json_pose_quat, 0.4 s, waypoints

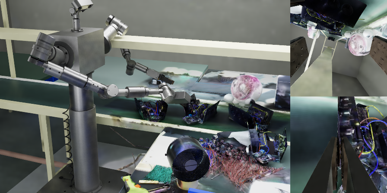R 497 309 87, 25 75 -61, 97 -15 21, 3. L 372 439 182, 94 0 -35, -11 95 -30, 78. Camera 934 -1616 857, -32 88 -34, 94 34 0
{"right": {"position": [0.497, 0.309, 0.087], "rotation": [0.209, -0.649, -0.618, -0.392], "gripper": 0.003}, "left": {"position": [0.372, 0.439, 0.182], "rotation": [0.562, -0.135, 0.811, -0.095], "gripper": 0.078}}

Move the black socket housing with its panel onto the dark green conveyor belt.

{"right": {"position": [0.497, 0.309, 0.083], "rotation": [0.207, -0.650, -0.620, -0.389], "gripper": 0.000}}
